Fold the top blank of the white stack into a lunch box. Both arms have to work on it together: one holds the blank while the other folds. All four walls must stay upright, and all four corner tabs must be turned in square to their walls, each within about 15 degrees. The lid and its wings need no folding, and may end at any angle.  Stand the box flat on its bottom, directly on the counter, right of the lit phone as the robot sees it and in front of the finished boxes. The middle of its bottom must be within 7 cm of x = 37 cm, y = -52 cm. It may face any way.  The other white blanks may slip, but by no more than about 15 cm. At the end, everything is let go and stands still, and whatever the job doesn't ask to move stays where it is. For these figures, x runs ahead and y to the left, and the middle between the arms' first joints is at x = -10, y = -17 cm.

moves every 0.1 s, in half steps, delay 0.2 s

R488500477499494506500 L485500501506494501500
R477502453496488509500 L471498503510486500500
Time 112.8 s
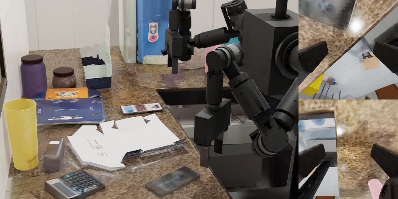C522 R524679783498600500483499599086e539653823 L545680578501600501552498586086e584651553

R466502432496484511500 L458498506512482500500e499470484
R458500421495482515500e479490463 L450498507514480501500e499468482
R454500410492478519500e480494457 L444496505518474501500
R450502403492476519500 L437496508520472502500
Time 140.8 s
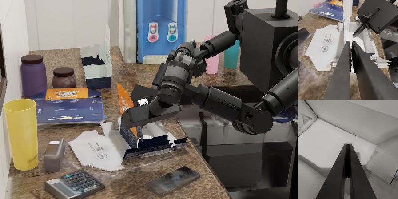C522 R486692647459574447421500561000e541645750 L491664608474560575592491539001e573641561

hold
hold
R502504502
R502504502
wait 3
L493502497500500498499
L487502495503500496499
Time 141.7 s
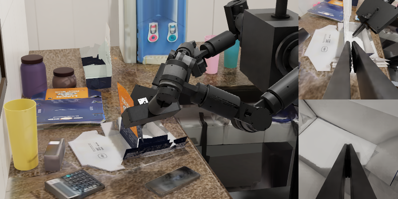C522 R486692647459575447421500561000e541645750 L491664608475561576592491538001e572639562

R500482502498508502500 L492498498
R497460504495516507500
R494440509492524511500
R491430517488532512500
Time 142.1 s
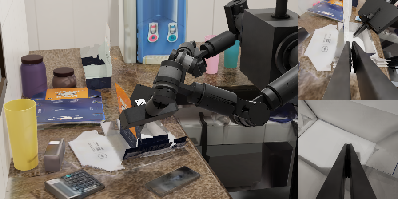C522 R487691647456574449424500565000e541645750 L490664607476560576592488538001e571636563

R488442532491538513500
R487458544496542509500
R486480540497536507539e511502484
R484498531496528509539
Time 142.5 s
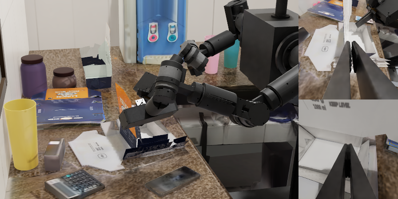C522 R484678654438567458445500583000e540645751 L490664607476560576592488538002e571636563

R488518518497514506519
R493530507
R496536501
R498536498
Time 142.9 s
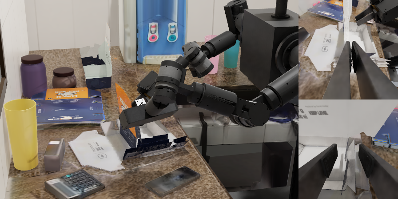C522 R482678658429562467459500591038e542646749 L490664607476560576592488538002e571636563

R501528494500500500478
R503518494502500500478e512510492
R505508495500500500485
R505504495500500500490
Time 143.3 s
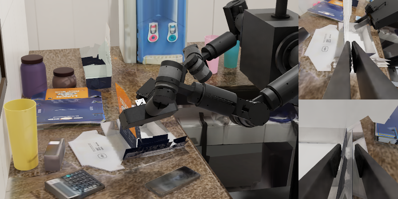C522 R481685659429562468459500591020e543649749 L490664607476560576592488538002e571636563

R500502500500500500489
R500498500500500500491
hold
hold
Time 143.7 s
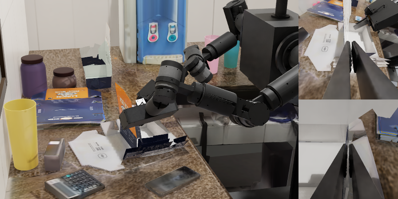C522 R481687658429562468460500591002e544650749 L490664608476560576592488538002e571636563

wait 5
L501498494500500500529
L502494490500500500529
L510482478495500505511
L517474465488500512500
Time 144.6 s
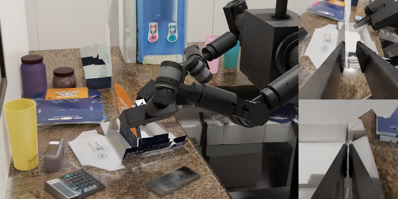C522 R481686658428562469459499591002e544649749 L490665607477560576592488537024e572637562

R498490500 L521476463483496515500
R498480500 L527478466480492517500
R500470502 L532488484481480504500
R501466504 L532496502483470495500
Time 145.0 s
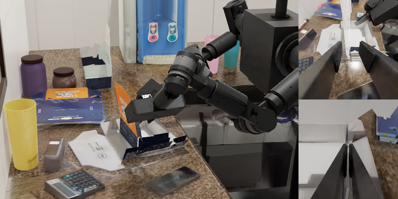C522 R481686658429562468459499591002e543649749 L493659601471564571592500539030e575639558

R503472517 L534502515484460487500
R503480527500498500498 L536504523483450480500
R503486537500496500498 L537506532486446479500
R506488544498494500498e490534543 L534506535488444479500
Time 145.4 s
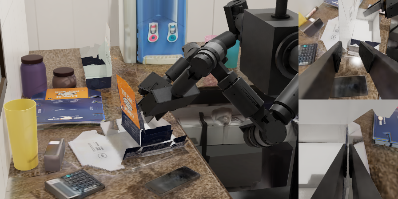C522 R483679659429562467458500591002e541647751 L501658601457575550578503563030e580646554

R507490548500494500498e493540546 L532508545488442479540
R507492550500494500498 L531508553490440480540
R505492546498492500498 L527510562492436480531
R505494546498492500498 L525512570494432478516
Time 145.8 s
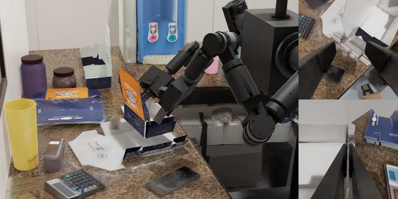C522 R484676669431562464453500588002e538652760 L508660609456587522541498591062e574644562

R505496538e505528529 L520512573496436481500e447486624
R503498529500498498498e509528516 L517512570497440483500e462488621
R502500513 L509516569501442486500
L503518568502446488500
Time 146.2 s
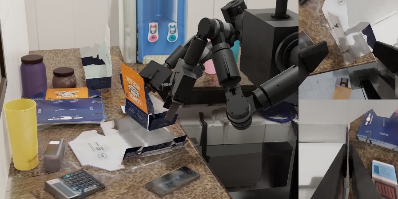C522 R485675678433562461449499586002e537657768 L513663624465594498491499600085e562639584

L499514559502454490500
L496512550503462494500
Re509512496 L497506526502480498500e498482522
Re509512496 L501500506e498488498
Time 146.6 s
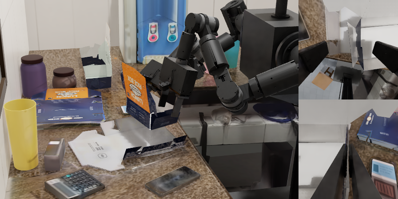C522 R486674678433563460448500586002e538658769 L514667637477596488453500588085e559636602

hold
hold
hold
hold
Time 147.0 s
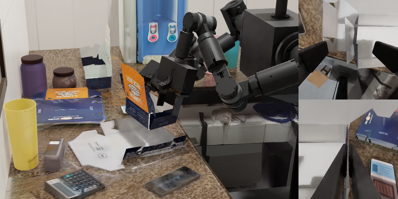C522 R485675679433563460449500586002e538659769 L513667640477597487449499586085e559634605

hold
hold
hold
hold
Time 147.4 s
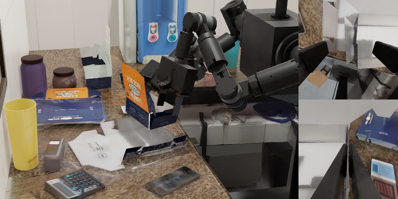C522 R485674679433563460449500586002e538659768 L513667640477597487449499586085e559635604

L498514502
L494528501
L494540501
L494546501
L494536501
L493528503
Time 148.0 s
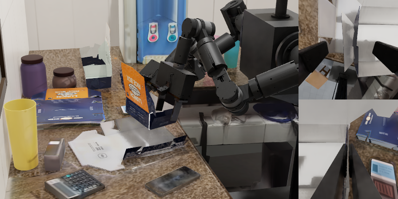C522 R485674679433563460449500586002e539660768 L512674640477597487449499586085e559638604

L493508507500500500475
L494490509500500500475
L494486509500500500466
L494488509500502500472
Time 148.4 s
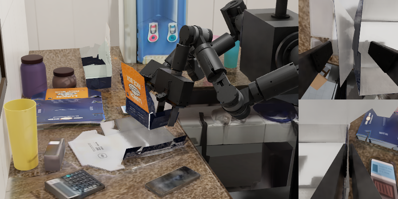C522 R485674679433563460449500586002e539660768 L511678640478597487448499585065e560640604

L497494507500502500474
L497498506500500500480
L497500504500500500477
L500500502500500500481
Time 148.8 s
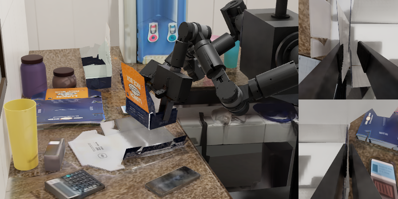C522 R485674679433563460449500586002e539660768 L510676642477597487449499586021e559638605

hold
hold
hold
hold
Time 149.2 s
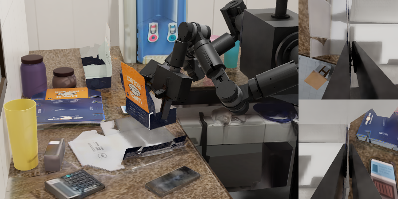C522 R485674679433563460449500586002e539660768 L510676642478597487448500586002e559637606

R500500500500500500532
R500498500500500500532
R506498511503500494514 L502500509
R512500523507502487500 L505502515500502500498
R521502541513506476500 L508502530500506500498
R529506552519506467500 L512504543500508500498
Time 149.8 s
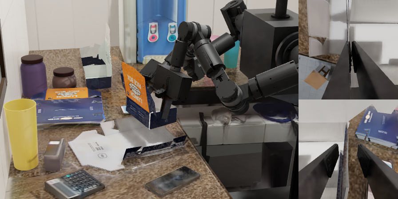C522 R486675681435565462450500586034e538659768 L510676644478597487449499586002e559637607

R535504560520506461500e492468476 L516504552500508500498
R538504566520508459500e492466476 L518504556500508500498
R535504562520508461500 L518502554500508500498
R532504557519508463500 L516502552500508500498
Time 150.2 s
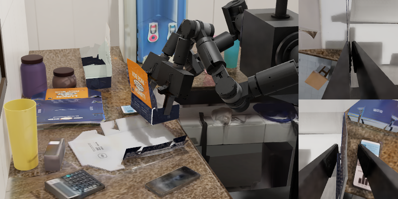C522 R492676693453585475455501589034e536653765 L513676653477597489454499589002e560636612

R525502541513506474500 L512502541500508500498
R517502526509502483500 L510500531
R508502514505500493479 L505500515
R502500502500500498479
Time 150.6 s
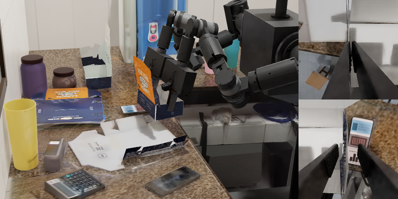C522 R498677704474596488459500591034e534647762 L516678664477597490459499591002e559631616

R500500500500500500480
R500500500500500500485
hold
hold
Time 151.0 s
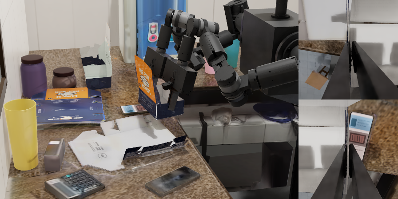C522 R499677705476596490460500591002e535647761 L517678665477597490459499591002e559629616

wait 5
R500500500500500500506 L500500500500500500524
L500498500500500500524
L504478503500504498508
L509460504501506494500
R496500511 L514448501503506494500
